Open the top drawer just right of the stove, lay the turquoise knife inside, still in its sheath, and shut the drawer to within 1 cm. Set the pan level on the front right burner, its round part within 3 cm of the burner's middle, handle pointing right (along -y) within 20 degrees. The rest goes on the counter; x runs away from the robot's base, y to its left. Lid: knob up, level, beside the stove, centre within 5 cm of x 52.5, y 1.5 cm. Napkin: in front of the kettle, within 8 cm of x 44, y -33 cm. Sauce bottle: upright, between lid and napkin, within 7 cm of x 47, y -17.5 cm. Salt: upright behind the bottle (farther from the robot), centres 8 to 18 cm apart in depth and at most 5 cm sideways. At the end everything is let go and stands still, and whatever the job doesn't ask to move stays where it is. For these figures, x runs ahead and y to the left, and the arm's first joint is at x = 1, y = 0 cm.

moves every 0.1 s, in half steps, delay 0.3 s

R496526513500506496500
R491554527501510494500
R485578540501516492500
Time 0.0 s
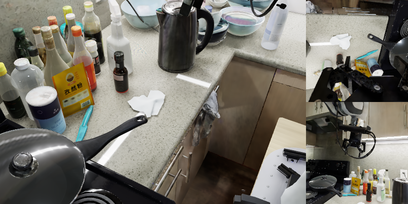C543 R520576404472595490459479411088e623508325

R487570540501516492500
R488574546501518490500
R488576550503518490500
R487582554502520488500
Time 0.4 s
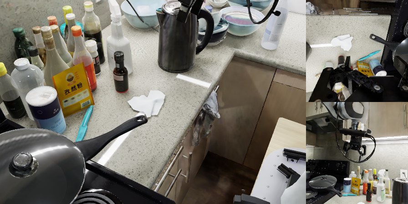C543 R519583407474596491455480413088e620506327

R492568545503516490500
R490570546503518490500
R488574550503518490500
R487582554503520490500
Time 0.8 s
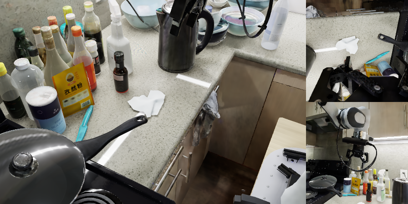C543 R517594412478597493448482417088e612504331

R490568546503516490500
R490572548503518490492
R486574550503520490492
R485578556503520490493
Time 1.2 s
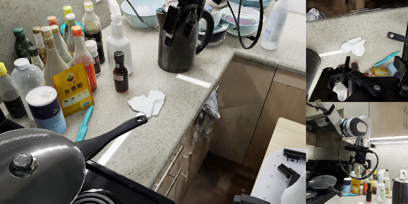C543 R515605417482598494441485421088e604503336

R486564548503516492500
R484566552503518490491
R481570555503520490491
R479578559503522490493
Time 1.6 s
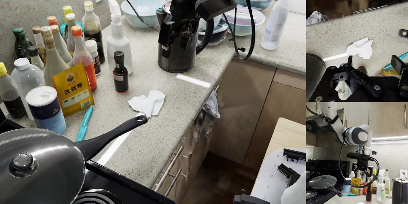C543 R514616422486599496435488425080e595503341

R480564551501518492500
R478570553501518492492
R477572555501518492492
R475576558501520492492
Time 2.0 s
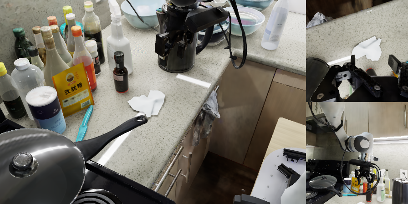C543 R513626427491600498429492430071e586505347

R478566551501518494500
R478562547501516494467
R479554543501516496467
R481546539501514496469
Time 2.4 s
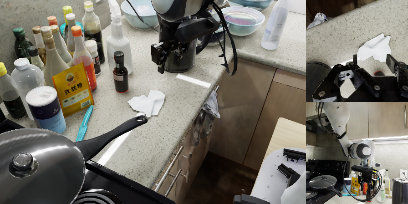C543 R511636432496600499424496436063e576508352

R482538536502512498479
R484532532502512498488
R483526528502510498500
R485522526502510500500
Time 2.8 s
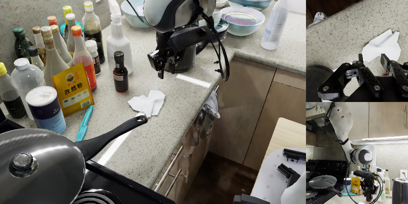C543 R510643436499600499420499439033e569511357

R485520524502508500500
R487518522500508500500
R487518522500508500500
R488514520500508500500
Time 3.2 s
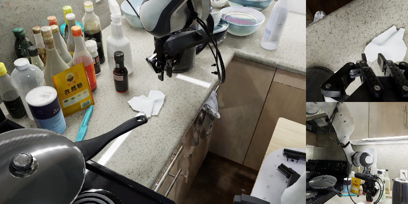C543 R509647438501600500419500442030e565513359

R490510517500506502500
R490506515500506502500
R492502513
R491500511
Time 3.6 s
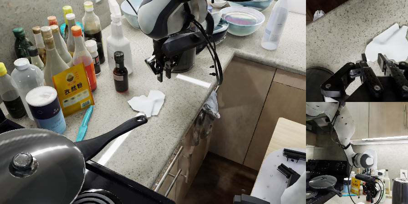C543 R509649439502600499418501443030e563515360

R491500511
R493502509
R495502507
R496502502
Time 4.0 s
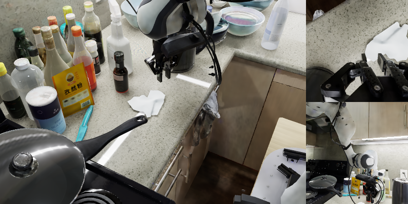C543 R508649440501600499417500444030e563515361

hold
hold
hold
hold
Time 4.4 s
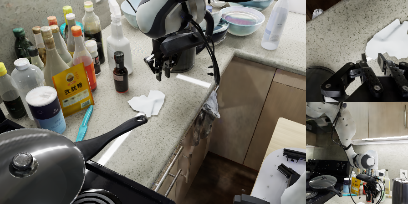C543 R508650441501600499417500445030e562516362

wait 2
R502530500
R502556500
R502572502500502500500
R506578499
R506570501
R504556501
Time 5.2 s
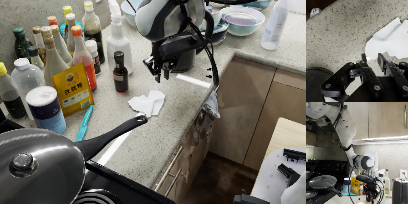C543 R507654441500600500416500447030e560518363

R502540502
R500530504
R499522504
R499518504
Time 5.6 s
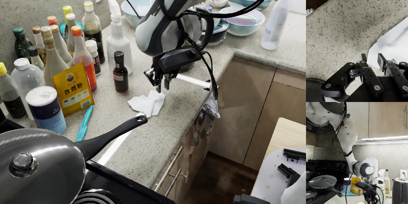C543 R508664441501600500415500448030e556521366

R499518504
R500518504
R500514504
R500512504
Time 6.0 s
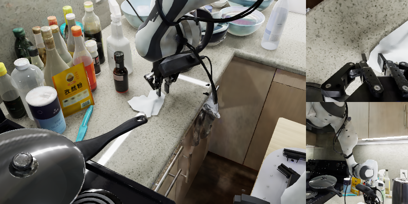C543 R508667441501600500415500448030e554523368

R500510504
R500510504
R500510502
R500508502
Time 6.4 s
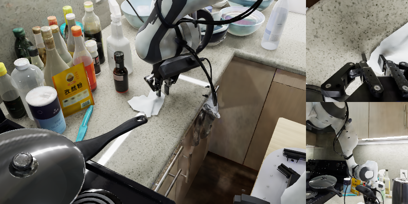C543 R508668441500600500415500448030e554524368

R500508502
R500508502500494500470
R500508502500494500470
R502510502500496500472
R504510500500498498482
R504510498500498498488
R504510498500500498488
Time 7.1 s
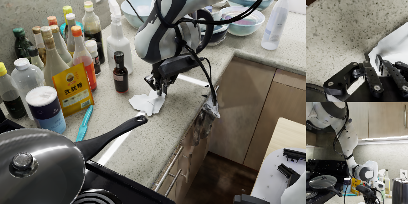C543 R507668441500600500415500447012e554524368

R504510498500500498488
R504510498
R504510498
R504510498
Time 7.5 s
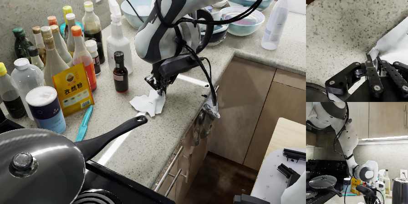C543 R507668441500600500416500446012e554524368

R504510498
R504510498
R504510498
R504510498
R504510498
R504510498
R504510498
R504510498
R504510498
R506468499500514498490
R508426499500528498490
R535408508500542498490
R560396513500550498490
R585412516498548498490
R602436513498544498490
R604458507498538496490
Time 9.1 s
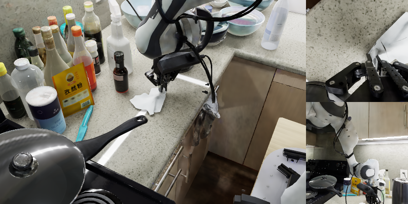C543 R509662445499600501409500459012e556522367

R603472505496538497490
R601478505496538499490
R597478506496536499490
R596476508496536500490
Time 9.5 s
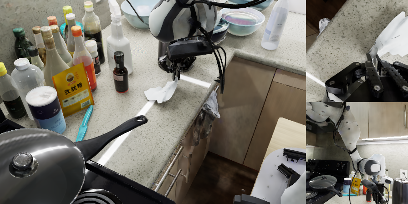C543 R523657450500600501403500477012e561518366

R594476508498538502490
R590476509498538502490
R588488509498540502490
R580498508499542504490
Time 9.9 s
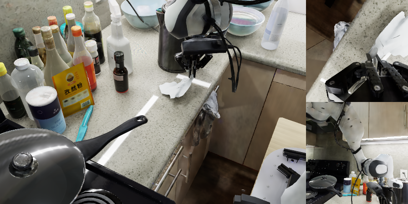C543 R538657455502600501400502493012e564518368

R567504504499538504490
R544518501500534502490
R526528497500528500490
R509532495500524498490
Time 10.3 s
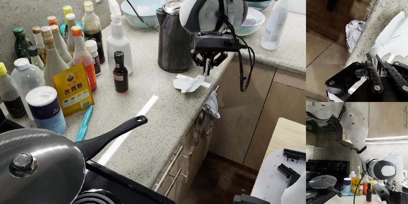C543 R550658458500600500401500510012e566518370

R503532494500520498490
R499524494500518500490
R496518497500516500490
R496512499500514502490
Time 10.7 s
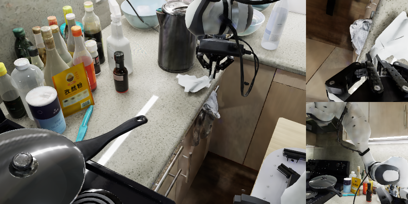C543 R554663458501600499402501520011e565520372

R496510502500514502490
R496508502500514502490
R497506504502512500490
R496500502502510500490
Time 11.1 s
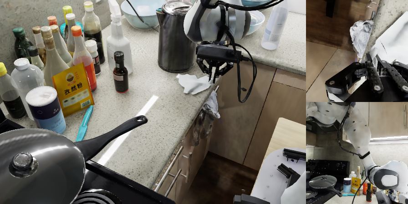C543 R554667458501600499403501525011e563522374

R494496501500508500490
R496496499500508500490
R496496499500506500490
R496496499500506500490
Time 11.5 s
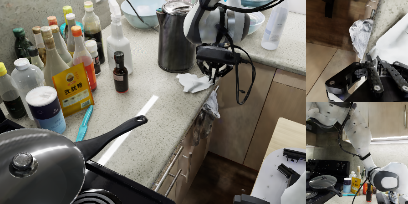C543 R554668458501600500404501527011e563522375

R496496499
R496496499
R496496499
R498496498
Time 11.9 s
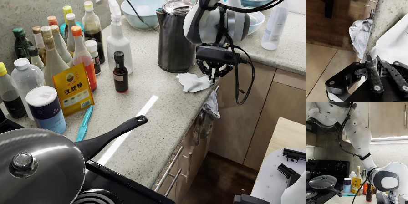C543 R554668458501600500404501529011e563522375

hold
hold
hold
hold
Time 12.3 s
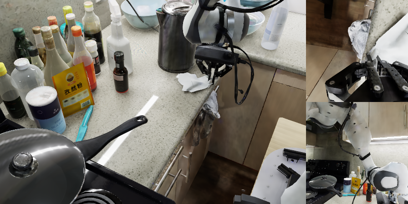C543 R554668458501600500405501530011e563522375

hold
hold
hold
hold
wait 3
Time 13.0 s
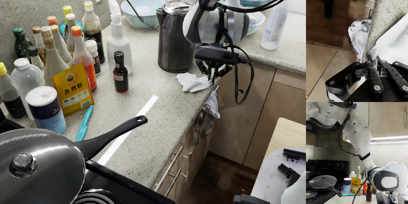C543 R554668459501600500405501530011e563522375

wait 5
R502500498500500500514
R502500498500500500512
R502500498500500500512
hold
hold
hold
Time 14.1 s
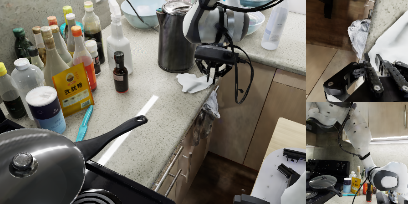C543 R554668458501600500405501530023e563522374

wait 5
R498460486499500504500
R495420472497502508500
R489424443494502519500
R482442418491504527500
R481470398490504532500
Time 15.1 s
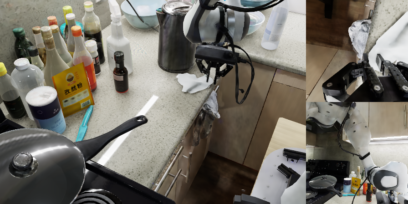C543 R554665458500600500405501530023e565520372

R486488417491502525500
R484500417493500525500
R482504420494500529500
R479506412494500533500
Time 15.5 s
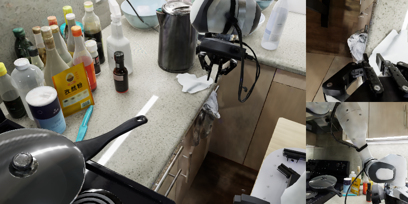C543 R552659446489599495406491533023e572514366

R488502435497500525500
R488500435497500525500
R483498432498502529500
R480500420496502533500
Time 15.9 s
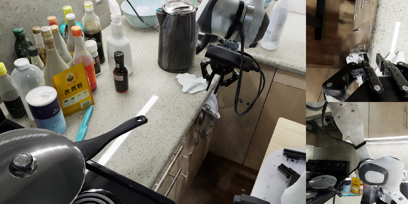C543 R549660433476597490408481535023e576511362

R486500437497502525500
R486500435497502525500
R483500432496502529500
R480502420496502533500
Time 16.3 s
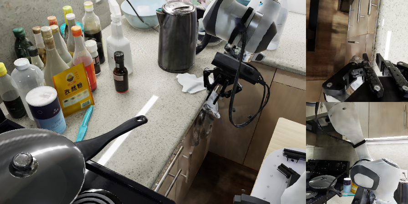C543 R547661421465593487412471537023e580509360

R487500441497502525500
R483506442501502524500
R474512441503504526500
R471520433503504528500
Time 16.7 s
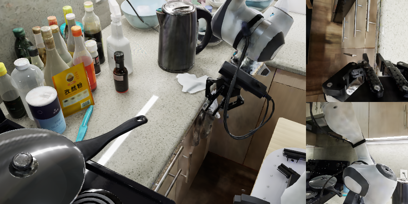C543 R545662409453587483416462540023e582508358

R469536433507504527500
R467550442511504525500
R468558454513504521500
R465574462514504516500
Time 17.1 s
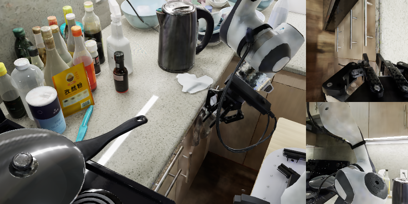C543 R540664398441579484423451542023e581508358

R462584470516504514500
R465584478518504512500
R463590478520504512500
R462588483520502514500
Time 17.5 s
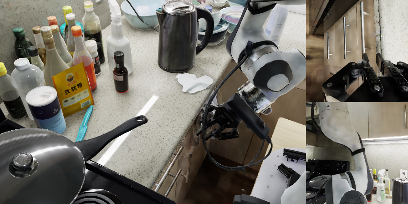C543 R534670390431572491431440541023e575511362

R462584487520502514500
R473572493515502508500
R474564499516502512500
R472554501518502516500
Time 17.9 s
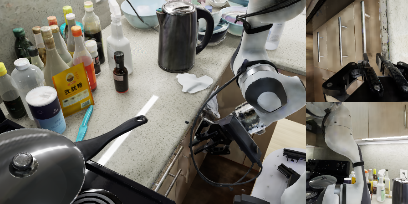C543 R528678385425566499439430537023e566518370

R472548503519502520500
R480544504516502514500
R485544506514502512509
R485540510514504512509
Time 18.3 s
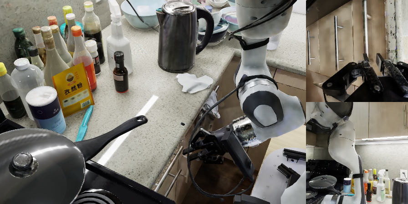C543 R524682384419558503446422532023e560526377

R483536510514504514508
R483536508514504514500
R485538506514504514500
R487536506511504511500e499566555
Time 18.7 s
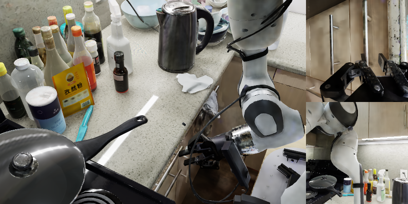C543 R521684383414551506452417528033e556533382

R493534507509504507500e504552546
R495530509506504503500
R497524510504504501500
R497522508
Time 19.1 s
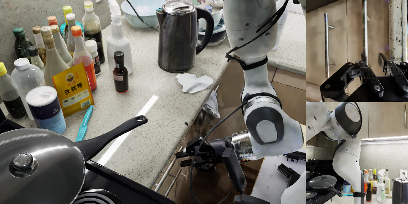C543 R519686383411545508458412524033e555539387

R497520506
R499518506
R500514504
R500510502
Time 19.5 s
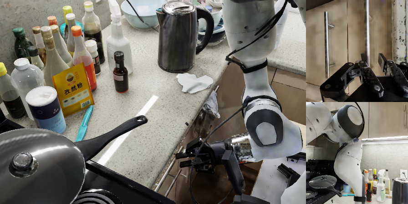C543 R519687383411544510459412523033e555541389

R500504502
hold
hold
R500496500
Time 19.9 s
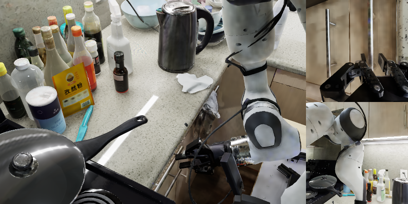C543 R519690384411544511459412523033e556543391

R500496500
R500496498
R500496498
R500496498
R500496498
R500496498
R500496498
R500496498
R500496498
R500496500
R500496500
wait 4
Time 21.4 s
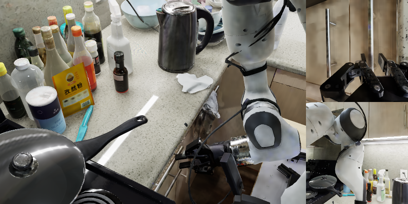C543 R519689384411544511459412523033e556543391

R492504501
R486508502502500502500
R480510502
R482508502502500504500
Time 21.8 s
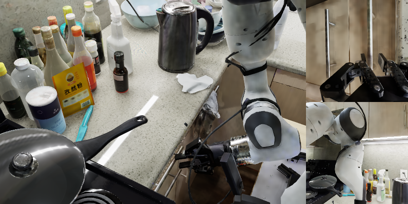C543 R519689384411544511459412523033e555543390

R480510502
R478514505503500506500
R476516505503500508500
R476520505503498508500
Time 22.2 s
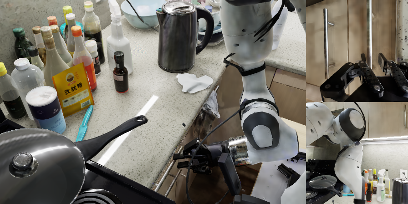C543 R517689384411543512460411522033e555543390

R484522502
R490522499
R494520499
R496518499
